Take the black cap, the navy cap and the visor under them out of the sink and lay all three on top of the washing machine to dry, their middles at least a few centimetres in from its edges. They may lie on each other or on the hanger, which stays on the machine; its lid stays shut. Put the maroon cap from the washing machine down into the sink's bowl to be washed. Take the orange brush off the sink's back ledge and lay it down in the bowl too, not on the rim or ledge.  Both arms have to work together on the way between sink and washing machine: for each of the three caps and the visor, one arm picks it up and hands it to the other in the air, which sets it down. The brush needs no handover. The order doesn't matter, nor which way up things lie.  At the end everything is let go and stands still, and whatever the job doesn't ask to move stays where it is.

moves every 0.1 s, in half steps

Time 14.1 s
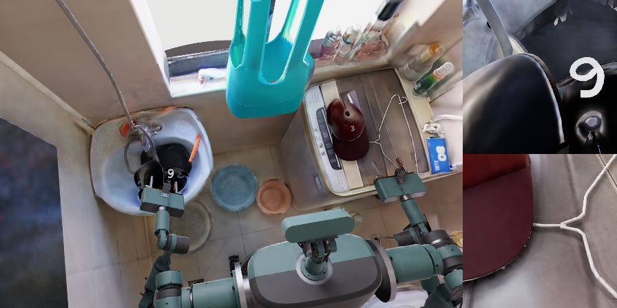C575 R642794320483535592599505516086e671800189 L433812306487561578589542483086e427814193

L502496502500500500460
L505496505500500500460
L505494507500500500475
L505494507498500500493
L507494507
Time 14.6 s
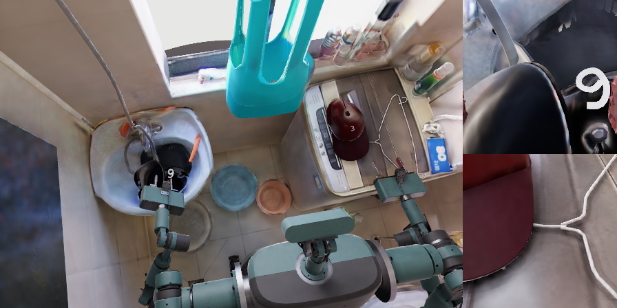C575 R642794320483535592599504516086e671800189 L433810308486560578589542484048e426815198

L507494505
L505496505
L505496507
L506498503
L504502501
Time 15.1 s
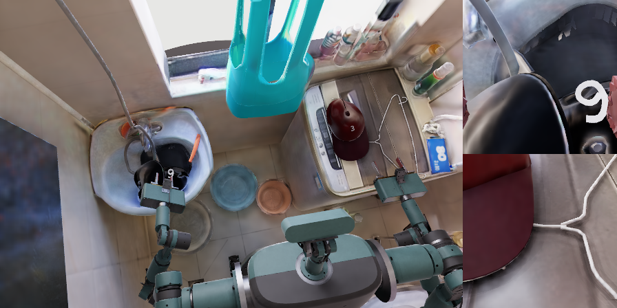C575 R642794320483535592599504516086e671800189 L434808309486560578589542483047e427815202

L502504498
L502504498
L502504498
L502504498
L502504498
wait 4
L495506505500498502500e506502503
L483520518497488506500e521508520
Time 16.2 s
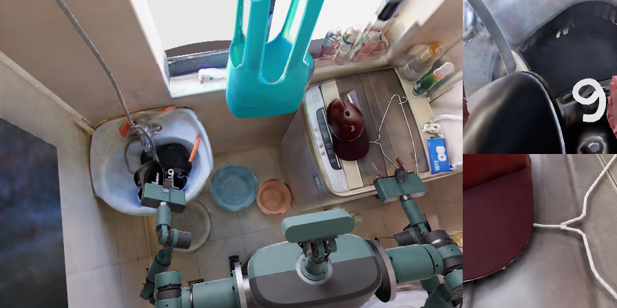C575 R642794320483535592599504516086e671800189 L433810310484561577589542485047e429816203

L471534532492476509500e542516543
L467540543490468513500e559518562
L472536550490464515500e569514574
L484528550492466515500e574508579
L495516546492470515500e573500577
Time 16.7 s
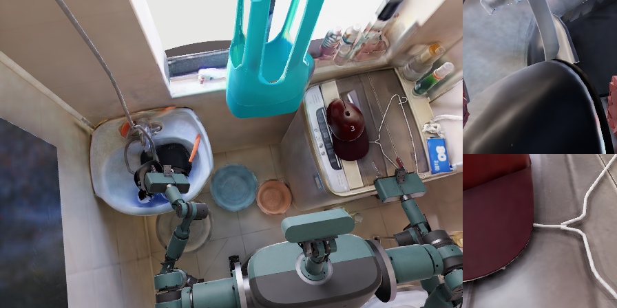C575 R642794320483535592599504516086e671800189 L426820321454564562584554507047e444819219

L504504539492474515500e567494572
L509494530494480511500e552490557
L509494518497488506500e531492533
L503496509e512498512
hold
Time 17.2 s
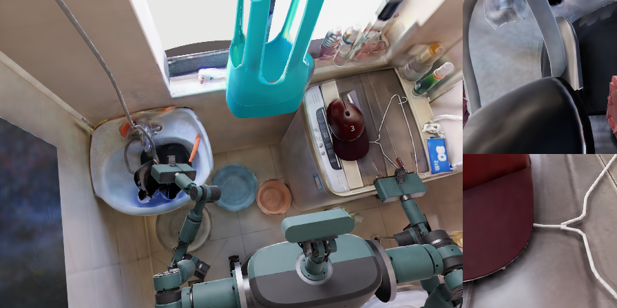C575 R642794320483535592599504516086e671800189 L428820327443563553579560515047e455818231

hold
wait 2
L497504504500500502500e502500502
L490512511493494505500e510496514
L481524519487488508500e523490532
L476532524482486509500e532484542
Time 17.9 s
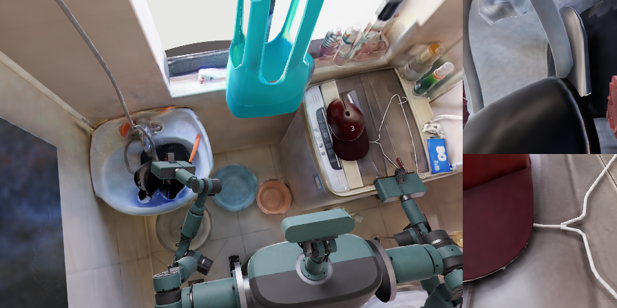C575 R642794320483535592599504516086e671800189 L424824329437564544575564515047e458816236

L478540525478486511500e537480547
L484544522476488510500e539476549
L495546519475490506500e539474547
L502542514477492502500e536472542
L507530509482496501500e527478533
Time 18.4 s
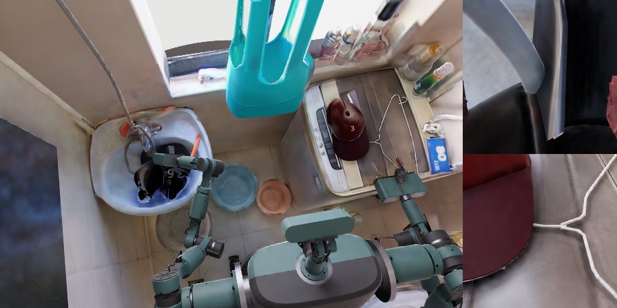C575 R642794320483535592599504516086e671800189 L422835334429567524570571508047e467810246

L507518505488498502500e517486519
L504506503e507494507
hold
hold
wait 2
L493508505500502498500
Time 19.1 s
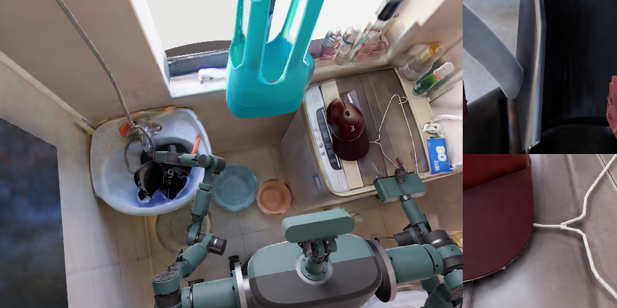C575 R642794320483535592599504516086e671800189 L423838334429567520569572504047e469808249

L487514506501502496500
L487514506503502494500
L487512506
L489510504500502498500
L491510505
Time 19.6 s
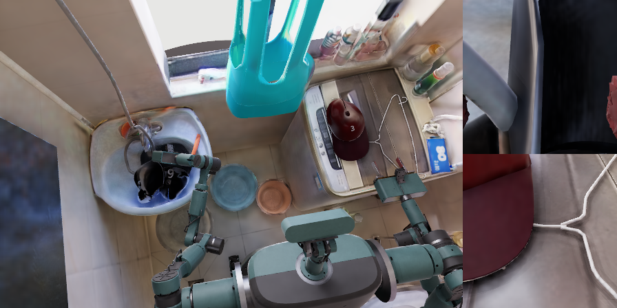C575 R642794320483535592599504516086e671800189 L420841336431569523572570504047e467809249

L493508503500500498500
L493506503501500496500
L491508503
L491508503500502498500
L493506503
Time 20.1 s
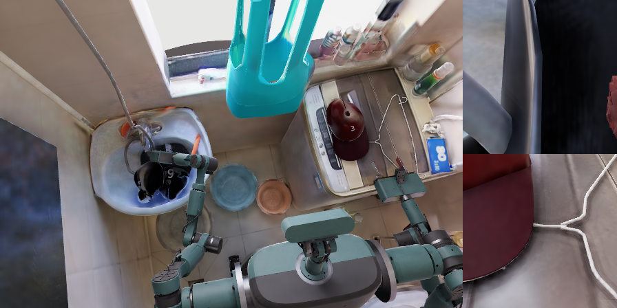C575 R642794320483535592599504516086e671800189 L418843337433571523573568504047e465809249

L495506503
L495506503500500498500
L496504501
L496504501
L496504501500502498500
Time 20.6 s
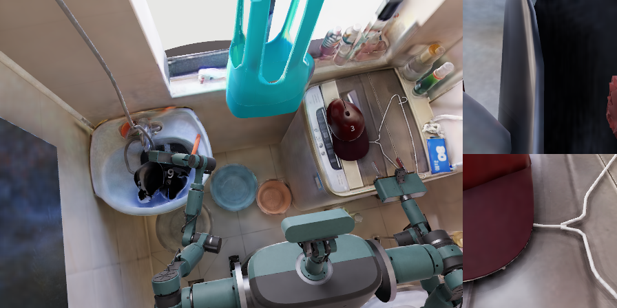C575 R642794320483535592599504516086e671800189 L416844338434572524574567503047e465809249

L498504502
L496504501
L496504501
L498504502
L498504502500500498500
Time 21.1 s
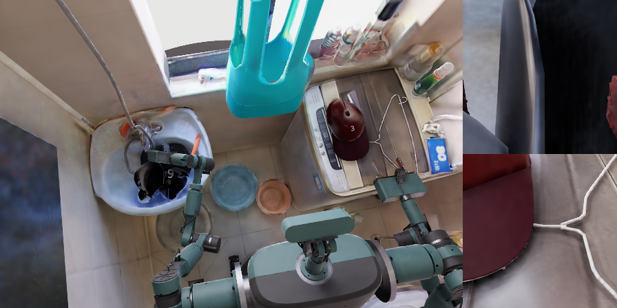C575 R642794320483535592599504516086e671800189 L416845338435572524574567503047e464809249

L496504501
L496504501
L496504501500502498500
L498502502
L500502500500500500460
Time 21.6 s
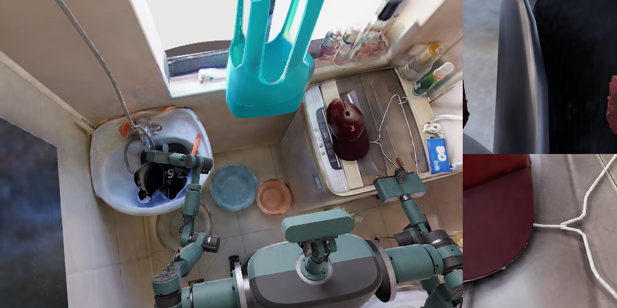C575 R642794320483535592599504516086e671800189 L415846339436573525576565503039e463809249

L500502500500500500460
L500500500500500500469
L500500500500500500481
L500500500500500500481
L500500500500500500481
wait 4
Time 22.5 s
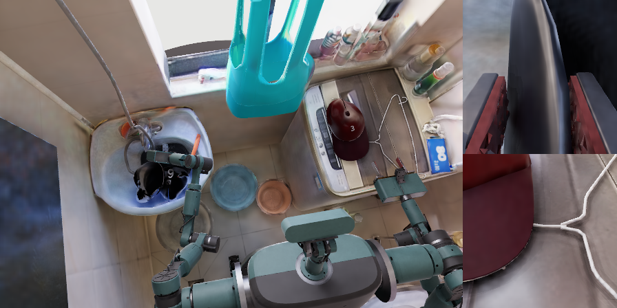C575 R642794320483535592599504516086e671800189 L414846339436573525575566503019e463809249

L501490494498506500490
L502480486496512501490
L505480485496514501490
L503482482496514501484
L502490488498508502486
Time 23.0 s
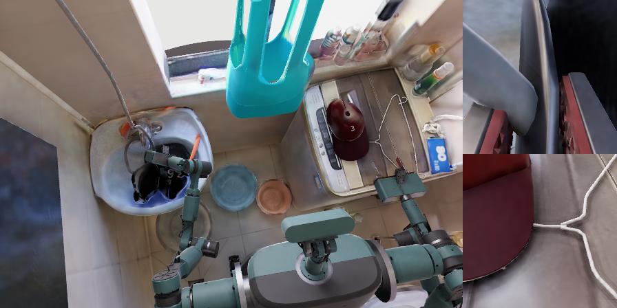C575 R642794320483535592599504516086e671800189 L415841336438572530574567492014e462812244

L502490488498508502487
L503482484496512501487
L503480482494512501488
L503480482494514501489
L500490486496508501491
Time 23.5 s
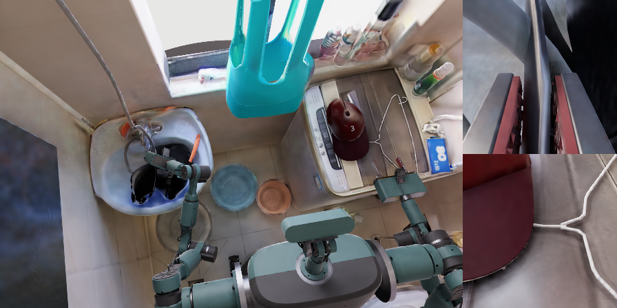C575 R642794320483535592599504516086e671800189 L417836334442573536572567482009e461813241

L497500491498500502491
L499502496498500500491
L499502496
L497502495
L497502495
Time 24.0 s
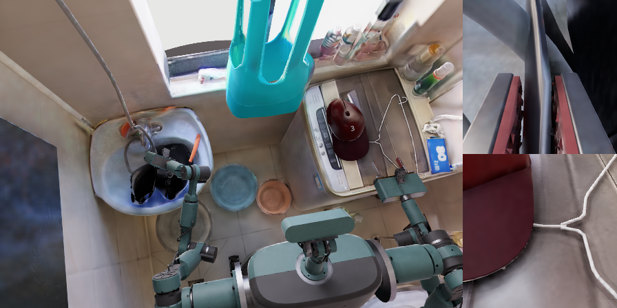C575 R642794320483535592599504516086e671800189 L417835334442573536572567481009e460813241

L499502496
L499502496
L499502496
L499502496
L497502495
L497502495
L499502496
L499502496
L499494494498500502491e498500502
L500474488491506503491e491498507
L503450480486514502491e483494516
L508434473482520501491e476492520
L516426466480528501491e474490524
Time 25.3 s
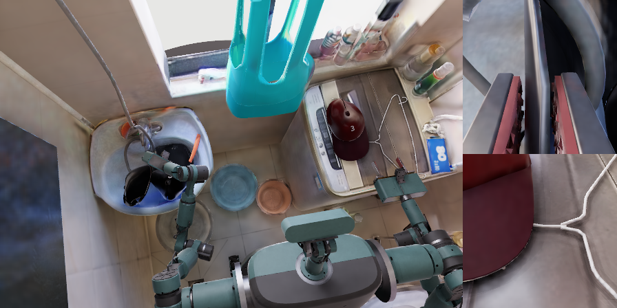C575 R642794320483535592599504516086e671800189 L418825327445577533568564464009e457812244

L520426463478534500491e472488524
L521432461479534503491e472486524
L521442461481532503491e474488520
L518458466486528502491e481490517
L509476481492518501491e488494510
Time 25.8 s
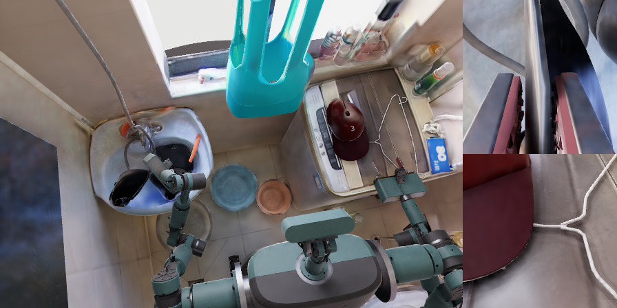C575 R642794320483535592599504516086e671800189 L423810318454582534552556436009e451809249

L503492494496506499491e495496505
hold
hold
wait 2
L509498508502504500491e502500500
L538496526505516495491e506500503
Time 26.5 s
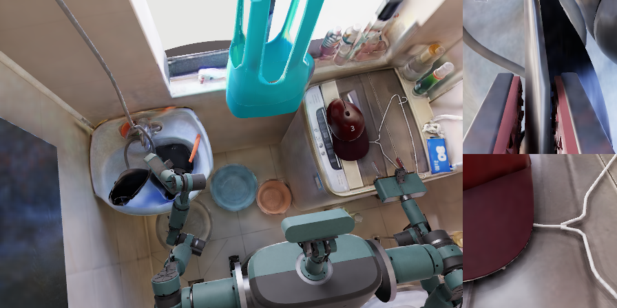C575 R642794320483535592599504516086e671800189 L424809318455582535551556434009e450809250

L577492549510532487491e511498508
L615482565515548482491e517496509
L653470567520558479491e522494514
L687456561523564473491e526494514
L710442542525570472491e528492517
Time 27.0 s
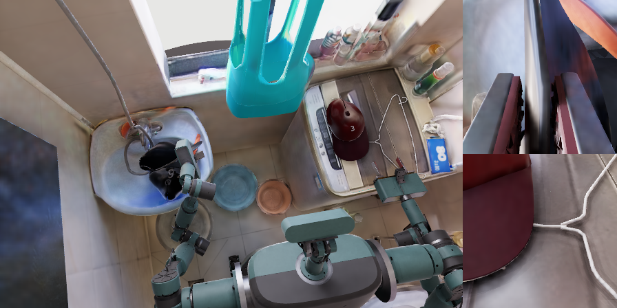C575 R642794320483535592599504516086e671800189 L459803334492580560528560425009e455808253

L722424516527574470491e530490517
L725412486525574468491e532488517
L714404456524570467491e530488517
L689402431521566469491e528488515
L659408420519558473491e524490512
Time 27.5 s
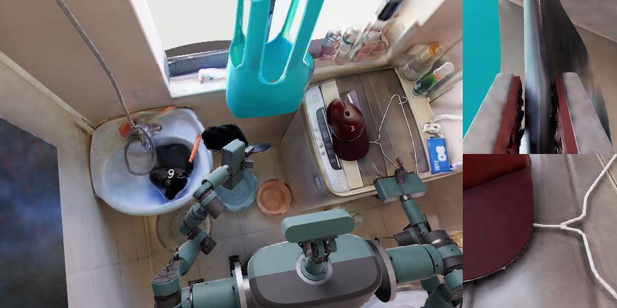C575 R642794320483535592599504516086e671800189 L518779328557557560497574432009e463805257

L624422421516548476491e519492509
L586442433511536482491e515494505
L547466459506520489491e510496504
L516488486503506496491e504498503
L502498498
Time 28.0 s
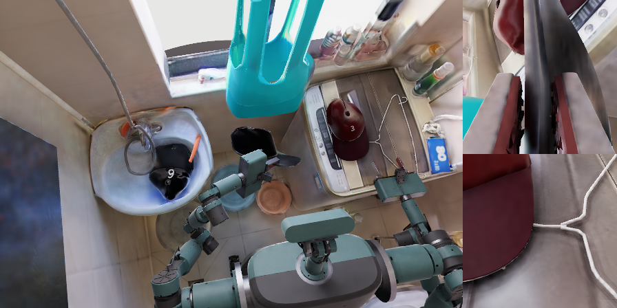C575 R642794320483535592599504516086e672800190 L538766314578543545491580441009e466804258

hold
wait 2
R491496503501498504500e503504507
R466488513503494519500e511512522
R434476522502486537500e521524546
R411462526502480549500e528530565
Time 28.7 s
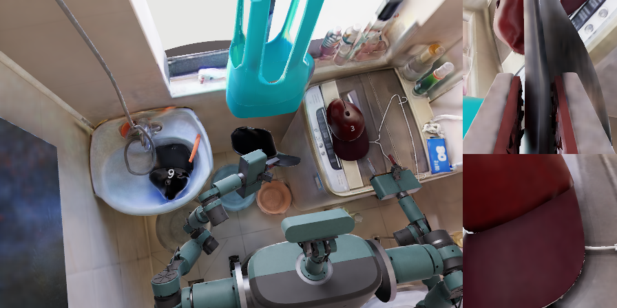C575 R635791322473530592596520521086e674803194 L538766314578543545491580441009e466804258

R397450524501476557500e534532578
R390444517494470560500e538528591
R391442509488468561500e541522600
R400442502484468558500e541514598
R414448496481468552500e538506593
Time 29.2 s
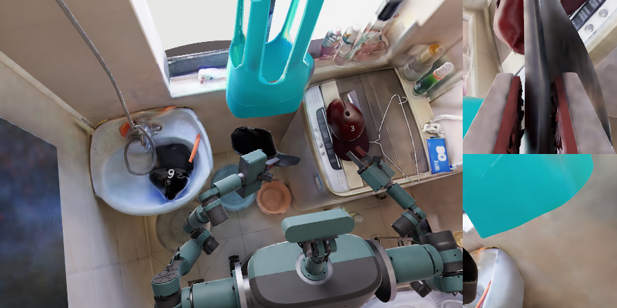C575 R603775325435509575555574539086e684809220 L538766314578543545491580441009e466804258

R430454493479470543500e533500586
R447462491478476533500e526496575
R462472494482484523500e520494554
R480484497490490513500e513494531
R494494499497496504500e506498511
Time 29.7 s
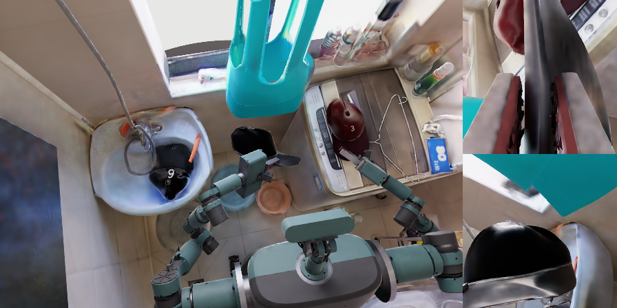C575 R592767324422503562530589533086e690808235 L538766314578543545491580441009e466804258

hold
hold
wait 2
R498502502495498503500e498502500
R488510502482496513500e489506506
R477518504464494523500e478512513
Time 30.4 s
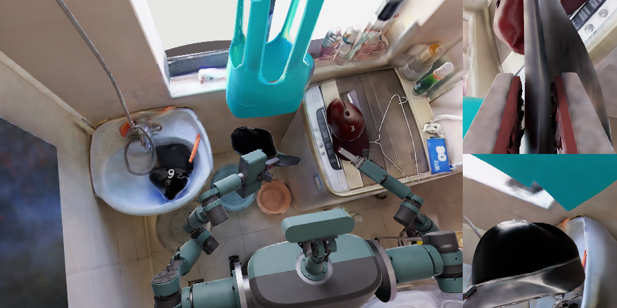C575 R591768324420503561525593528086e689809236 L538766314578543545491580441009e466804258

R465524502450492530500e467518519
R454526499439488537500e460520524
R444522493431484539500e452520531
R437514486427482541500e448520534
R434508479427480539500e448518534
